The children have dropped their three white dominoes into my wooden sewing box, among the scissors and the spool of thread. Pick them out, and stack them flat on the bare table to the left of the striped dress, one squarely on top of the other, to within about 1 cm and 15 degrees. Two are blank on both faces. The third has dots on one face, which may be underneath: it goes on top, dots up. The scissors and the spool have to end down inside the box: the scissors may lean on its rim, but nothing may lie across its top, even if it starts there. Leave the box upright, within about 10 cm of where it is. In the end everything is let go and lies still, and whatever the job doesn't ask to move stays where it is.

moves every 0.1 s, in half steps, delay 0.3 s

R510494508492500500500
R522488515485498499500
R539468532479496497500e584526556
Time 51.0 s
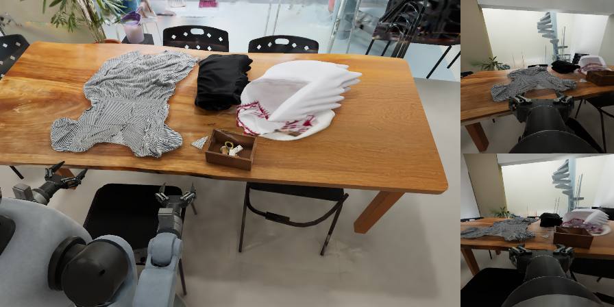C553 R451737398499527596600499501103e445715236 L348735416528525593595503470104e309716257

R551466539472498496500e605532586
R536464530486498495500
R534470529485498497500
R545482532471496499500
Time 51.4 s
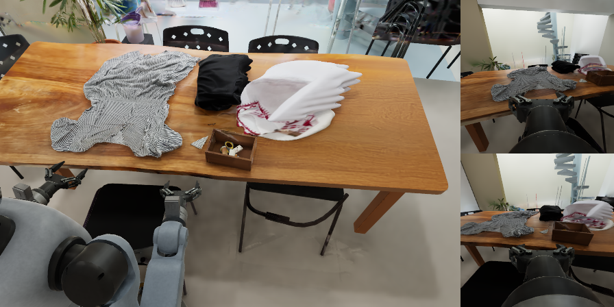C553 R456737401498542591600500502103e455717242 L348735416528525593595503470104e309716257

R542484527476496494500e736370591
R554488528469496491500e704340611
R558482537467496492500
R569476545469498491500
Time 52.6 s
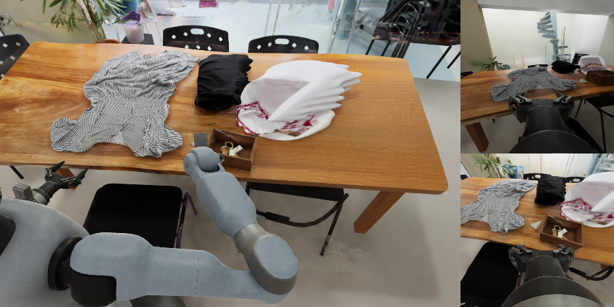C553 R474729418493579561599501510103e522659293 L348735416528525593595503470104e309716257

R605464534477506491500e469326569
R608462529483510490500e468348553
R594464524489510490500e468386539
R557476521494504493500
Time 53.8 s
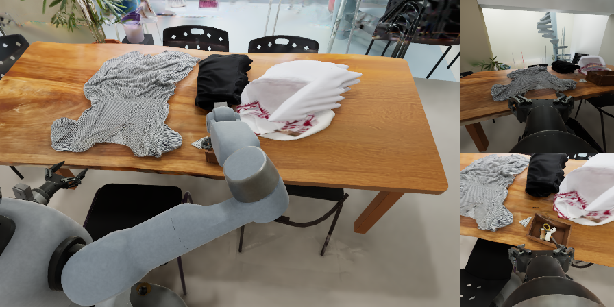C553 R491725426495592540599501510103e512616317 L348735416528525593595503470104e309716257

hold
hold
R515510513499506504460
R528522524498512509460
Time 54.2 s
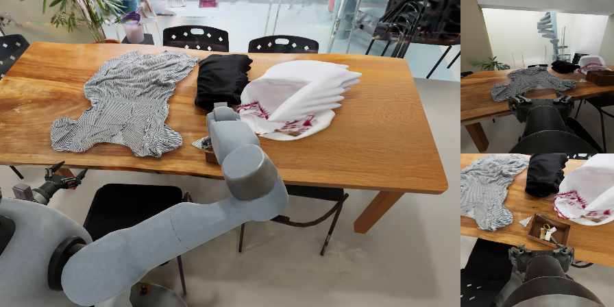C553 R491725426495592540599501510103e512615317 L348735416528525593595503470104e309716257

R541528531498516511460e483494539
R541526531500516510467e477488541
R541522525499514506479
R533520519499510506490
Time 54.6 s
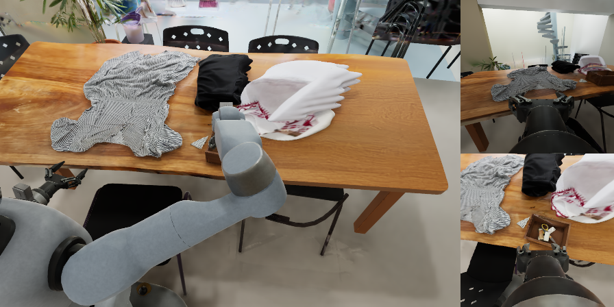C553 R494728429493592539600506505068e511616320 L348735416528525593595503470104e309716257

R525516517499508506500
R518512516501508504500e476484530
R513508513501506504500e471476534
R516506508
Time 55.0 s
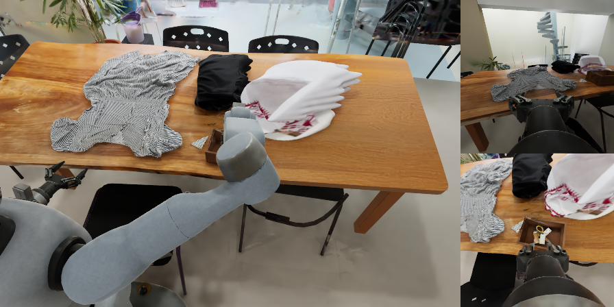C553 R501732434491591540599512496042e508616327 L348735416528525593595503470104e309716257

R518506508500504502500
R512508507499504502500
R510508508499504502500e479490526
R506504509e476482527
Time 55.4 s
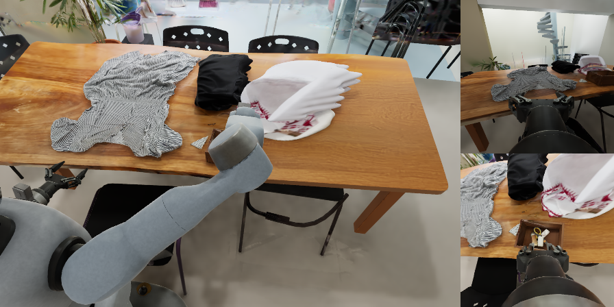C553 R503734436490591540599515493042e505614331 L348735416528525593595503470104e309716257

R509502504
R504498501
hold
hold
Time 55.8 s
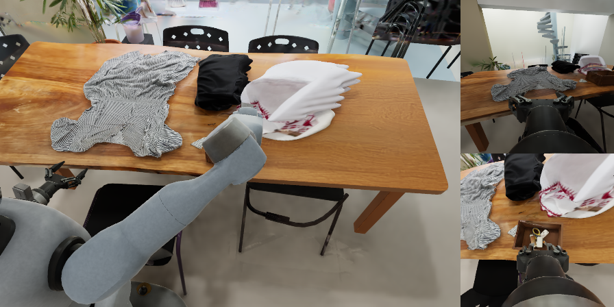C553 R505735438489591540598516491042e502613335 L348735416528525593595503470104e309716257

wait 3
R498518509500502498500
R496534517501502496500
R491552521499500494500
R493554522e476526547
R495548522499500496500
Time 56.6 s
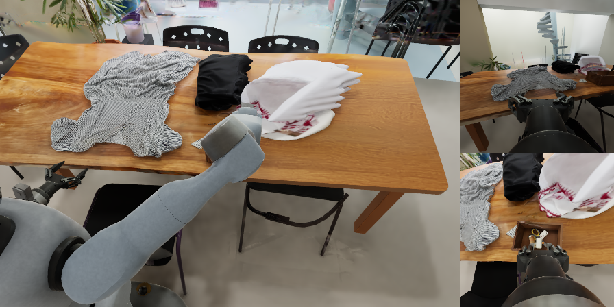C553 R505737439490591540598515490042e501614337 L348735416528525593595503470104e309716257

R503534514
R502528510
R499524513
R497522511
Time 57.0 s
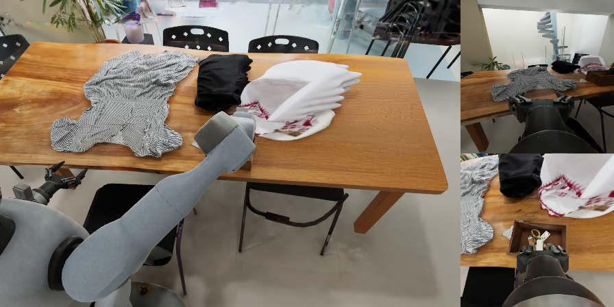C553 R503747443493592540599512490042e497619345 L348735416528525593595503470104e309716257

R498516509
R498512509e486506518
R498512509e484504518
R501514506
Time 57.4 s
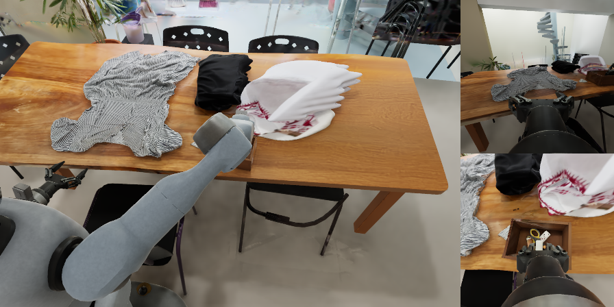C553 R503752445494592539599511489042e496622348 L348735416528525593595503470104e309716257

R503516503
R501512504
R499506502500500500472
R499500502500500500472
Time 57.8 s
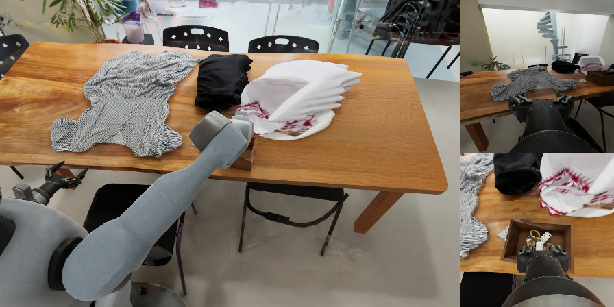C553 R503754446493592540599512489042e494623351 L348735416528525593595503470104e309716257

R499500502500500500481
R499500502500500500489
R498500500500500500489
R500500500500500500489
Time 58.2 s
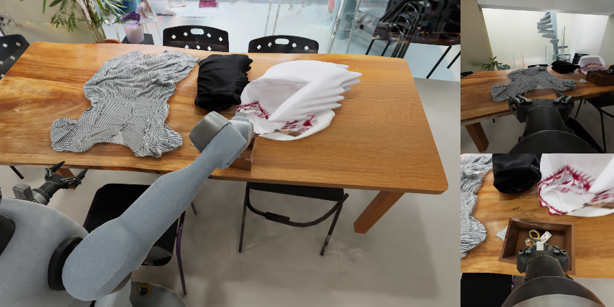C553 R503755447494592540599511489025e494624351 L348735416528525593595503470104e309716257

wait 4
R500490500 L508498508503502503460
R500480500 L516498517504504507460
R500452502 L523496525507504511460e452510540
R502434500 L526496529508506515464e444510549
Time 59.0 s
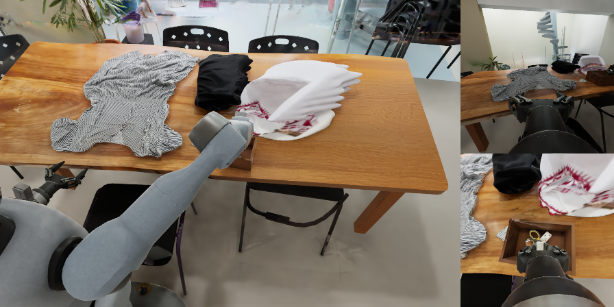C553 R503755447494592539599512489025e494624351 L348735416528525593595503470099e308717258

R502434501 L527496524507508513476
R492438502502500501490 L525496525507506511487
R482438500503502503490 L525498527507504513500
R476438502 L525498527507504513500e478514544
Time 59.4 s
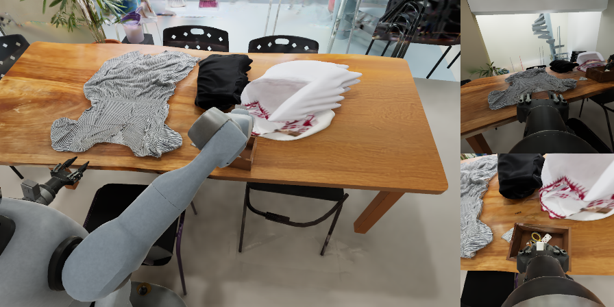C553 R502745447493592540599512490025e494618348 L352734421530523593593513467048e301719265

R456458505504504507490e491466488 L525498525507506511500e476510545
R436474509507508511490 L523498527507506513500
R429484505506508509490 L525498527505504513500
R453490501503504505490 L514498517504502507500
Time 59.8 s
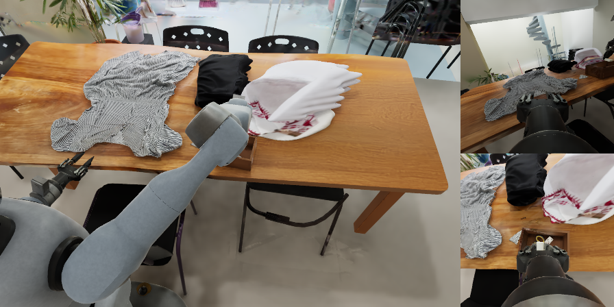C553 R498733448492591542598515488025e494611344 L357733426531521593591522465040e299722272

R451492504504502507490e512504491 L514496517504504507500
R442492508506506509490e519512487 L520498522505506511500
R422492509507508513490 L525496525507506513500
R445498503504504507490 L516500517504504507500
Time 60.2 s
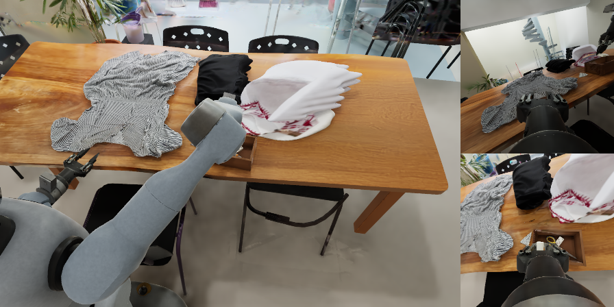C553 R487730449489588545597521484025e493608343 L361732431532520593588530463040e298724279

R450500504504504507490e518522491 L514500517504502507500
R438496509504506509490e528532489 L520498522507504511500
R421496507505506513490 L523498525507506513500
R448498504504504509490 L514498517504504507500
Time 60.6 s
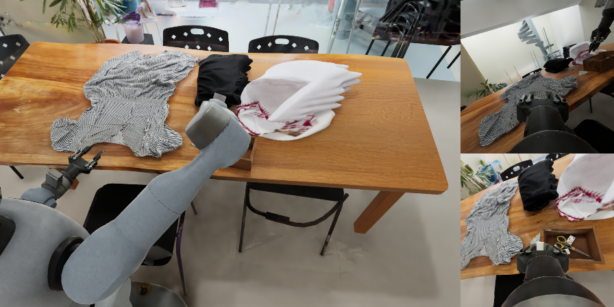C553 R475729451486586550594527480025e495609342 L365731435534518592584538461040e297726285

R451502502504504507490e519534495 L517498519504504507500
R438500509506508509490e526546496 L522498522505504511500
R419500507507508513490 L523498525507504513500
R445502503504504507490 L516500517504504507500
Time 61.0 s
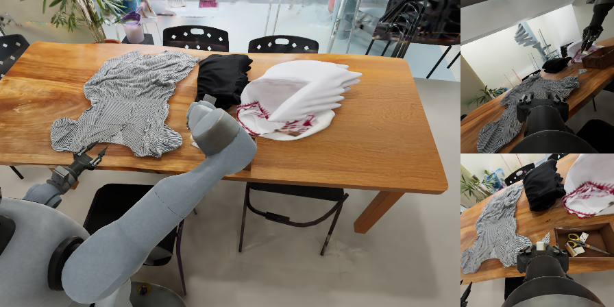C553 R463728453482583553591534478025e498614341 L369731439536517592580545461040e296727291

R449504502503504505490e513542503 L515500519504504507500
R440502508506508509490e519558504 L520496522507504511500
R421504505505506513490 L523496525507504513500
R447504501504504507490 L514500517504504509500
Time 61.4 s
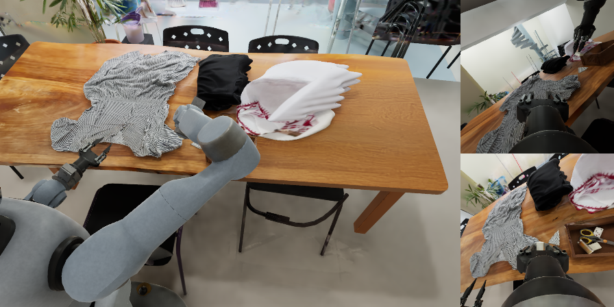C553 R452728455481579558588540475025e501620342 L373730443537516591576552460040e297728297

R448502504504504507490e506546509 L515500519504504509500
R438504507504506509490e507562511 L520498522505504511500
R423506506505508513490 L525496525507506511500
R449504502504504507490 L514498517504504507500
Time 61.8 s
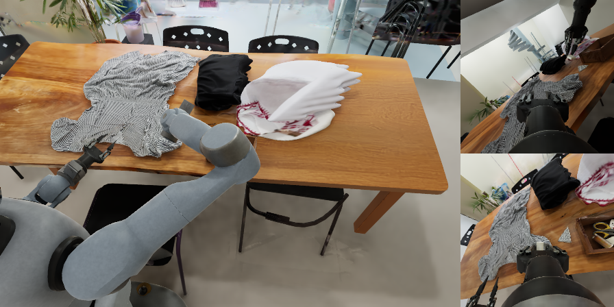C553 R440728456479576562584546472025e502628344 L377729447538515591571559461040e297729303

R449504502504504507490e497548511 L509502512503502505500
R440502508506508509490e496564515 L511500512504502507500
R421508505505506513490 L512500514504502507500
R447504503504504509490 L507498511
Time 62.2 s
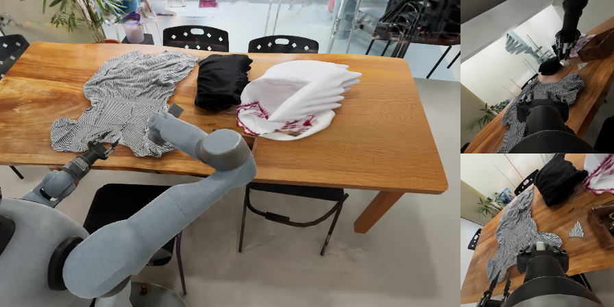C553 R428728458477572566580553470025e501637347 L380729450540514590566564461040e297729309

R450502504504504507490e487546513 L503502505
R438502509506506509490e480562519 L500502502
R421506505507508513490
R451504504504506507490
